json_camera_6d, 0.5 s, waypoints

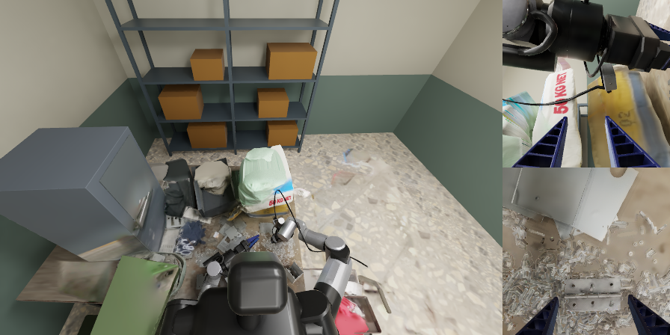R 181 477 1242, -9 49 87, 95 -22 23, 66. L 37 399 1071, 82 -41 40, -1 69 73, 38. Camera 1253, 1 -69 -72
{"right": {"position": [0.181, 0.477, 1.242], "rotation": [-0.304, -0.843, 0.445, 0.948, -0.222, 0.228], "gripper": 0.066}, "left": {"position": [0.037, 0.399, 1.071], "rotation": [0.574, 0.599, -0.559, -0.011, 0.688, 0.726], "gripper": 0.038}}

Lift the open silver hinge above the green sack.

{"right": {"position": [0.180, 0.484, 1.251], "rotation": [-0.304, -0.842, 0.446, 0.948, -0.221, 0.229], "gripper": 0.066}, "left": {"position": [0.037, 0.399, 1.071], "rotation": [0.575, 0.598, -0.558, -0.012, 0.689, 0.725], "gripper": 0.039}}
